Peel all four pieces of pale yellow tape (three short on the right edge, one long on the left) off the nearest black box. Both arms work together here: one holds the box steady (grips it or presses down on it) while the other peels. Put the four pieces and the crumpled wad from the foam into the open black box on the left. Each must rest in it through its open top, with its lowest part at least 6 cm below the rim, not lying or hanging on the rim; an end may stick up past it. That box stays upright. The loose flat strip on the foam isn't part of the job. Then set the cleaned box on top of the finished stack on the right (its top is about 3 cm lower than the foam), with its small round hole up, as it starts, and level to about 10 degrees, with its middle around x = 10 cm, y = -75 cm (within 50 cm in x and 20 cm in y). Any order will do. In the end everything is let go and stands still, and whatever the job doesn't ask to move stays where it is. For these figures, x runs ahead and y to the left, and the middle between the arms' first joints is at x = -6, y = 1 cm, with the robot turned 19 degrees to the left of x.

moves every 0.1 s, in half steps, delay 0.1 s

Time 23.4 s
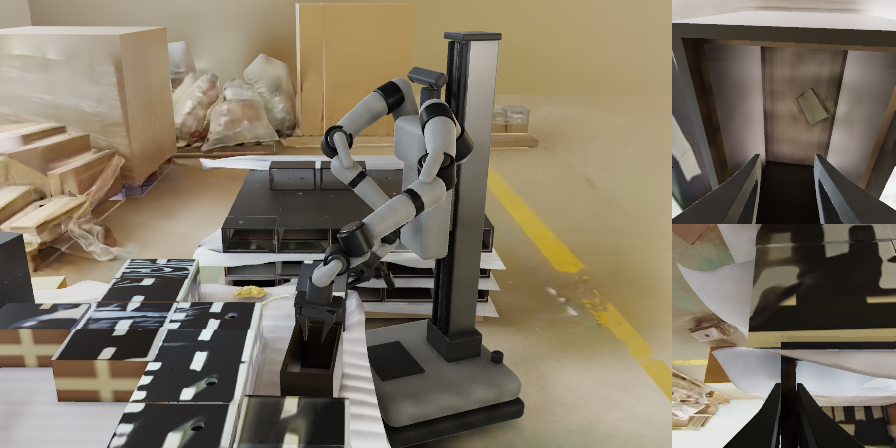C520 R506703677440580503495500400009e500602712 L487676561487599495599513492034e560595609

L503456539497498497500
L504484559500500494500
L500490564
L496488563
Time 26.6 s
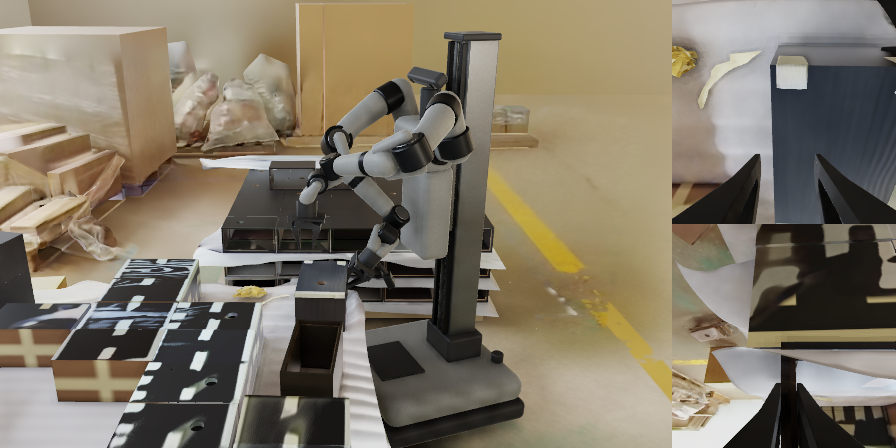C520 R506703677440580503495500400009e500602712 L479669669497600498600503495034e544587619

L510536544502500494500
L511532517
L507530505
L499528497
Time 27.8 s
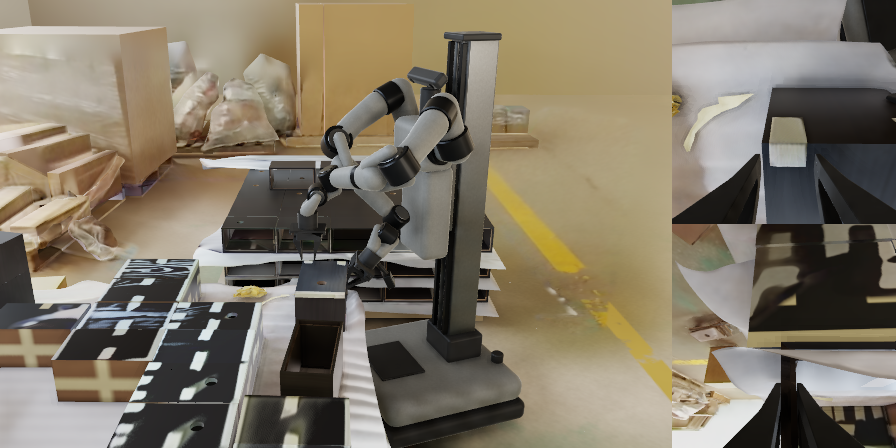C520 R506703677440580503495500400009e500602712 L480681677499600500600501495034e538596623

L506512502
L504506501
hold
hold
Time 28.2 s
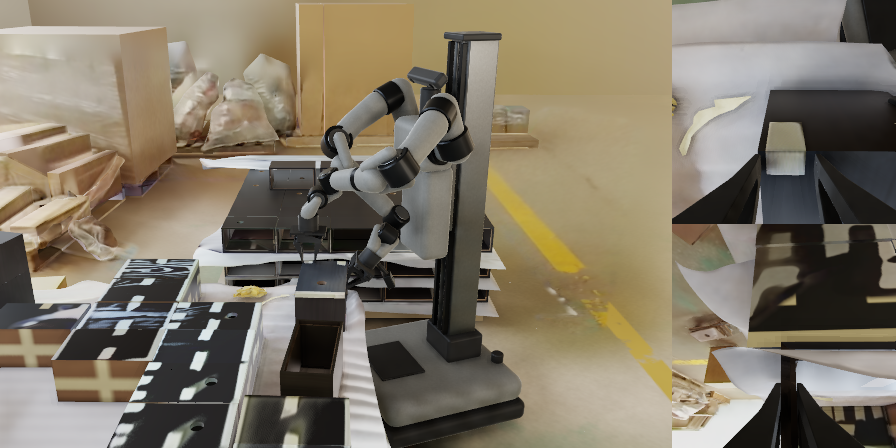C520 R506703677440580503495500400009e500602712 L480682677500600500600500495034e538597623

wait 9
L500502500501500498495
L498502499501500498495
L498502499501500498492
L500502500500500500492
L503502499500500500492
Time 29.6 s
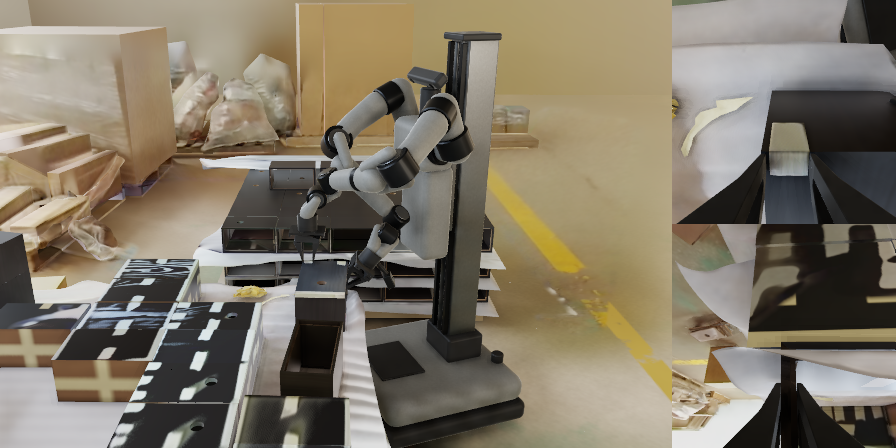C520 R506703677440580503495500400009e500602712 L480682677500600500600500495026e538597624

L503502499500500500492
L503502499500500500495
L503502499500500500495
L503502499500500500506
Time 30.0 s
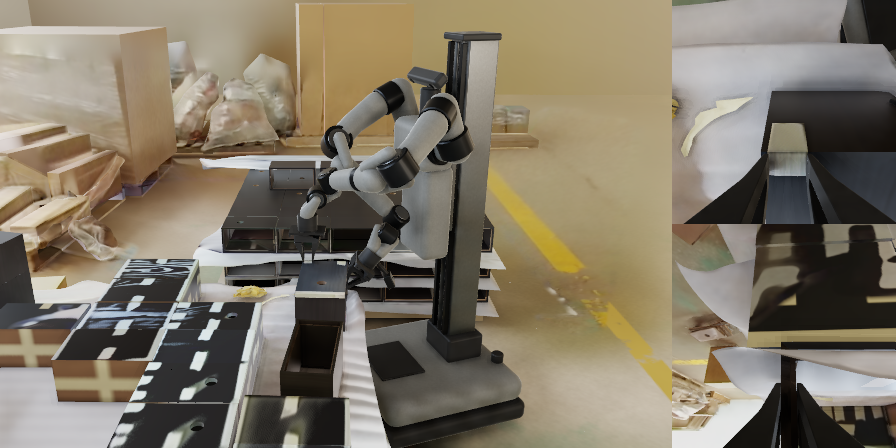C520 R506703677440580503495500400009e500602712 L480682677500600500600500495023e538597624

hold
L501500498
L503496499
L503492499
L501490498
L501486498
L502482501
L500472500
L501464498
L499474496
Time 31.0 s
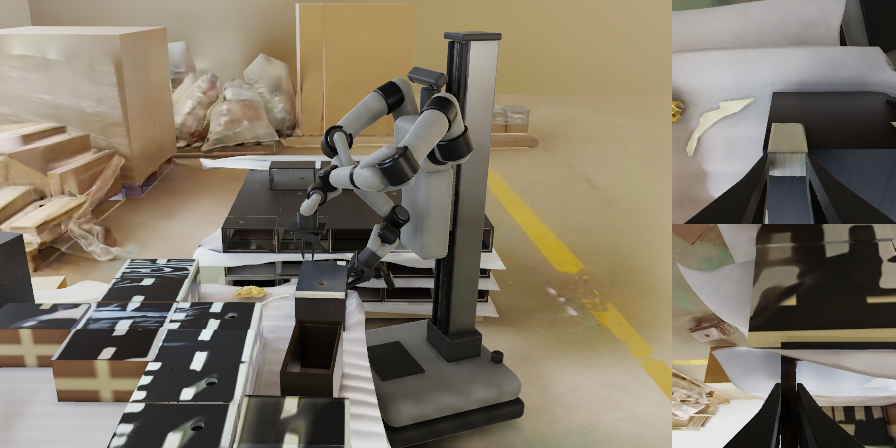C520 R506703677440580503495500400009e500602712 L480680678499600500600501494023e538596624

L501488496
L506496496
L506496496
L504494495
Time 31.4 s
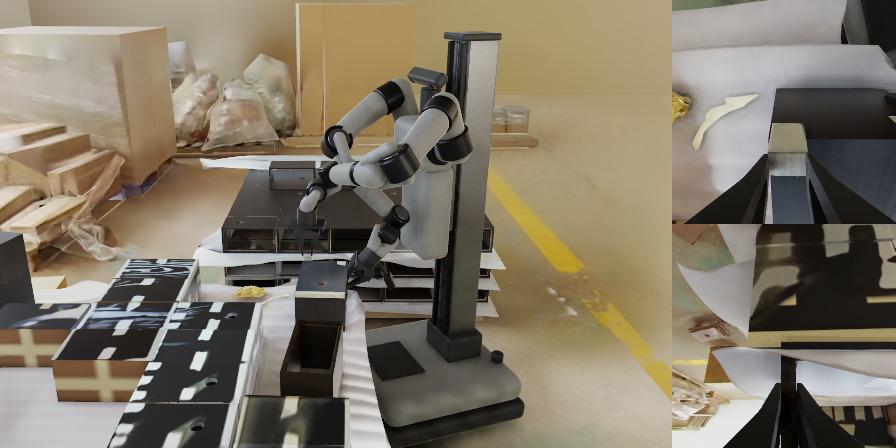C520 R506703677440580503495500400009e500602712 L479678678499600500600501494023e538594623

L501496496
hold
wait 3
L500456494
L500414487
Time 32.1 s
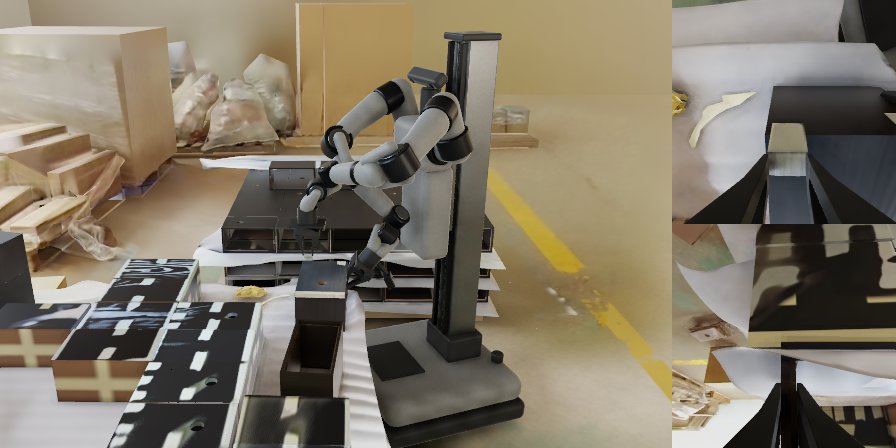C520 R506703677440580503495500400009e500602712 L480676678500600500600500495023e539593623

L493422461
L498460440
L513498428497498497500
L511502428
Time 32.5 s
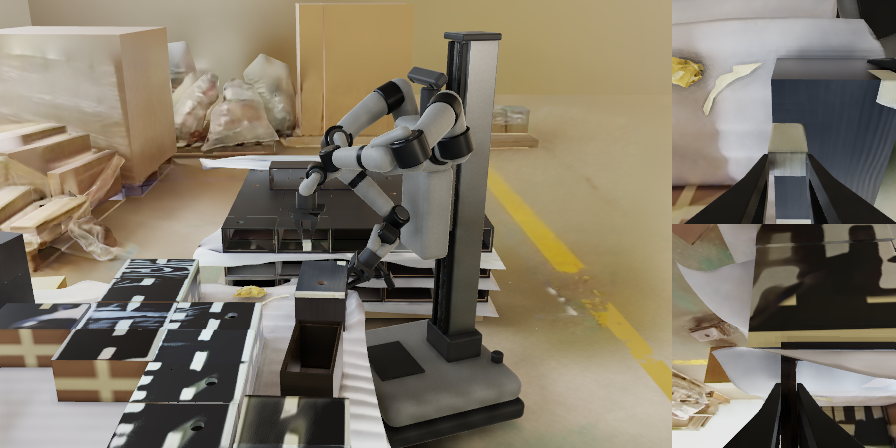C520 R506703677440580503495500400009e500602712 L480664670499600500600501495023e545584619

L507500428
L506500424497500501500
L505500423
L503498422
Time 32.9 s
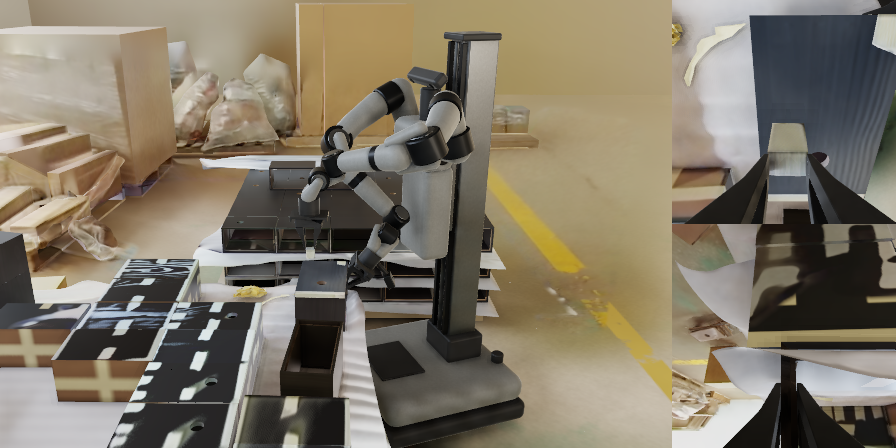C520 R506703677440580503495500400009e500602712 L482664657500600500600500495023e554581615

L502498420497500503500
L503500420
L505502423
L503500420497498503500
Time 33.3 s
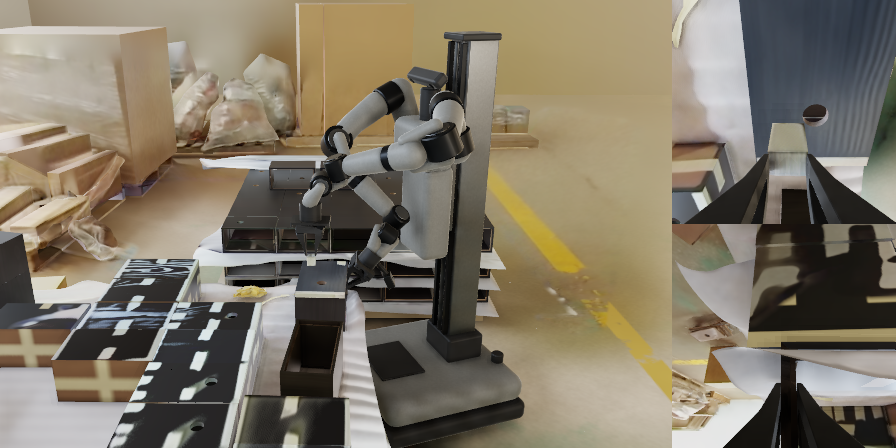C520 R506703677440580503495500400009e500602712 L483663642499600499600501494023e562579613

L507504422
L508506424
L507506422497500501500
L507504422
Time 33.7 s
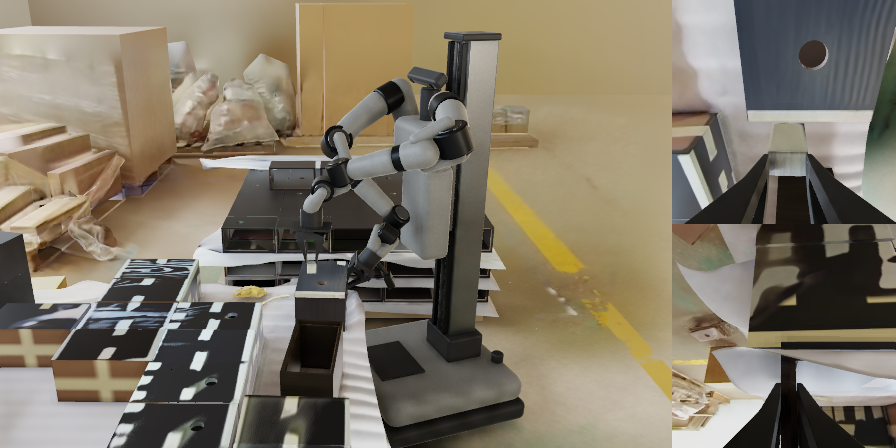C520 R506703677440580503495500400009e500602712 L484662627498600498600502494023e568577611

L508506424
L506506424
L508506424497500501500
L508508424
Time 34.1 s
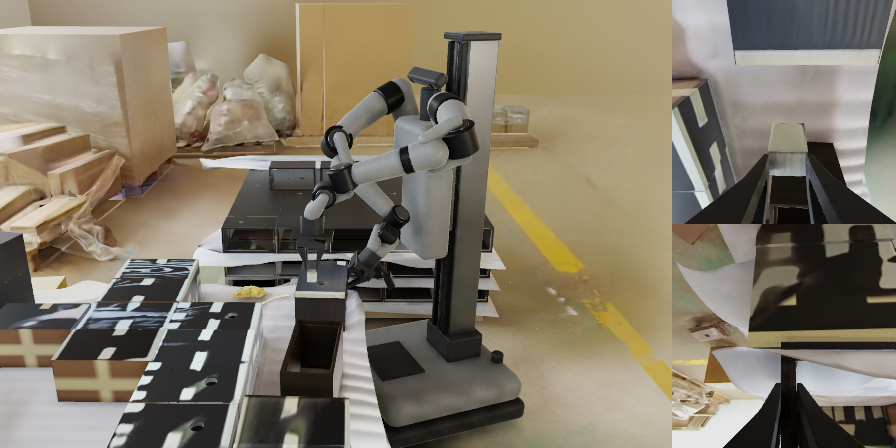C520 R506703677440580503495500400009e500602712 L485661613497600497600503494023e571577611

L508508424
L508506424
L510506425497500501500
L510508427
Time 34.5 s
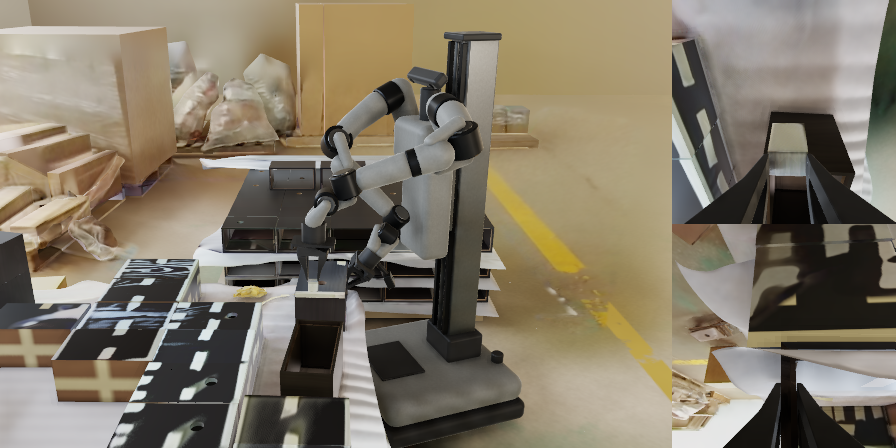C520 R506703677440580503495500400009e500602712 L486661598496600496600503493023e572578610

L509510429
L510508427499500502500
L509510429
L506510432
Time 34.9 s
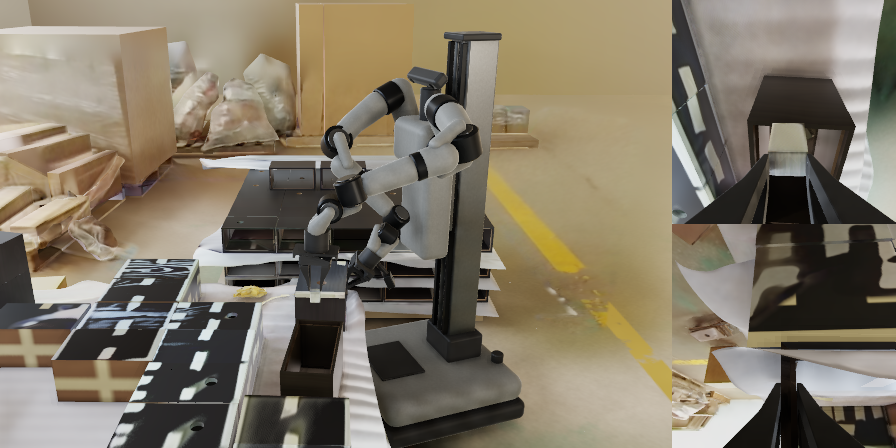C520 R506703677440580503495500400009e500602712 L488660582495600494600504494023e572579609

L505518440500502500500
L506526449
L506540460
L503546467500502500500
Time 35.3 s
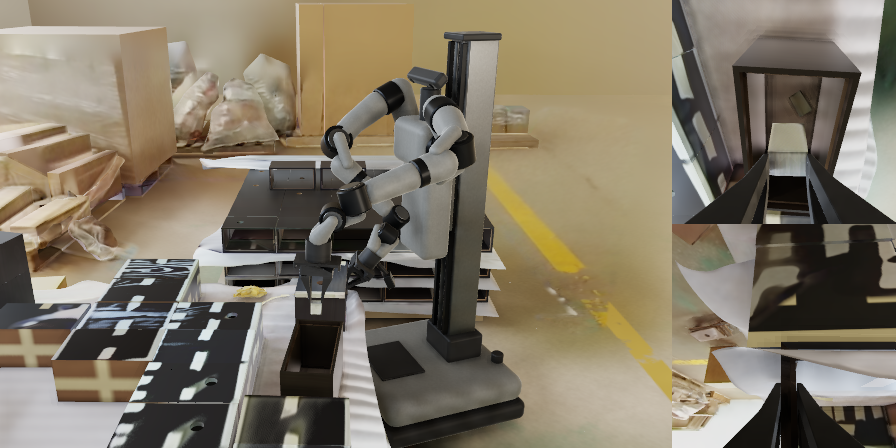C520 R506703677440580503495500400009e500602712 L489661569495600493600505494023e568583608

L501556479
L500564487
L499574496
L501580503
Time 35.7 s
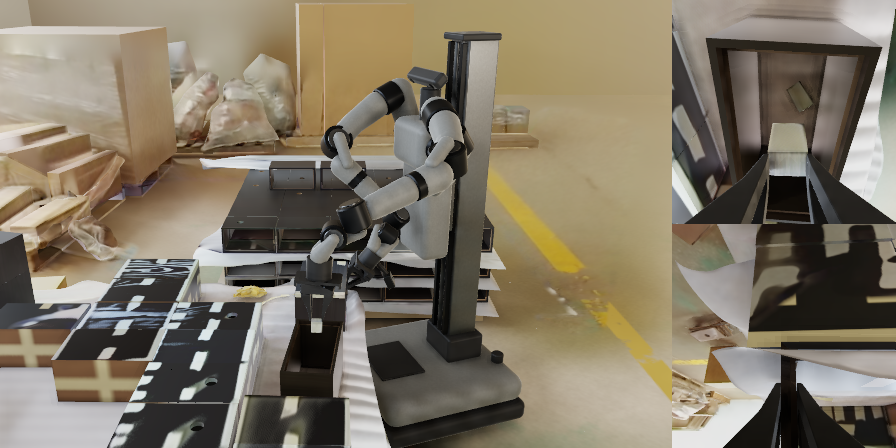C520 R506703677440580503495500400009e500602712 L489670564494600492600505494023e564589608

L501578509
L499568508
L498556506
L500536506
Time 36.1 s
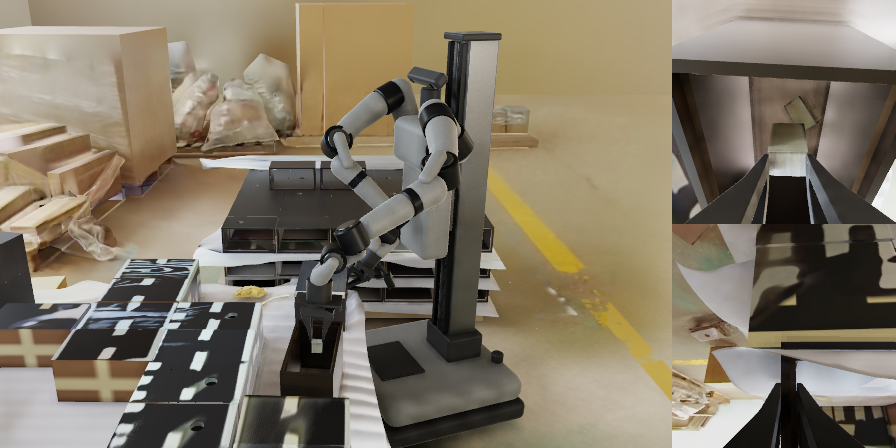C520 R506703677440580503495500400009e500602712 L489682564495600493600505493023e561596608

L502532507
L501530503
L501534504
L502532507
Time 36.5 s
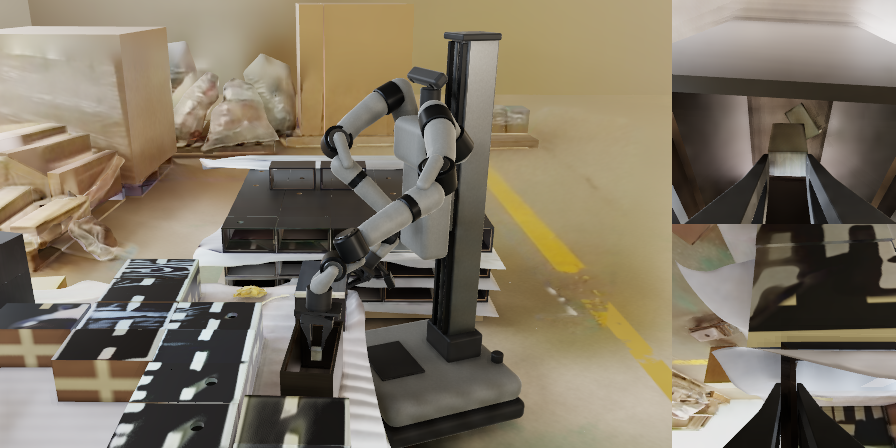C520 R506703677440580503495500400009e500602712 L489687563494600493600505494023e559598609

L502528507
L500524506
L502524505
L502526505
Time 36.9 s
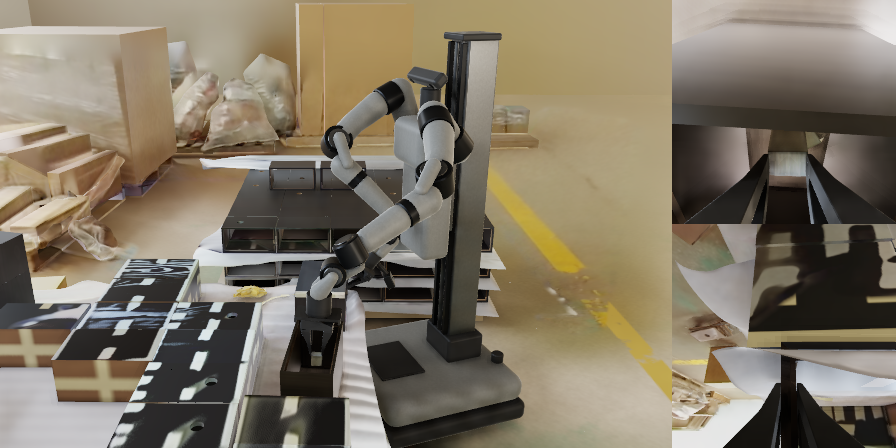C520 R506703677440580503495500400009e500602712 L489690564494600493600505493023e558601609

L502522505
L502516505
L501510504
L501510504
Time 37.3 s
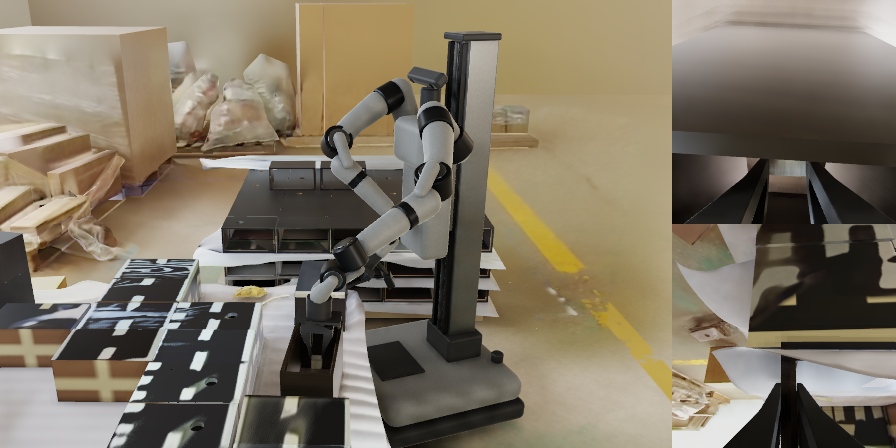C520 R506703677440580503495500400009e500602712 L489692564495600493600505493023e557602609

L502510505
L502508505
L501506503
L501504503
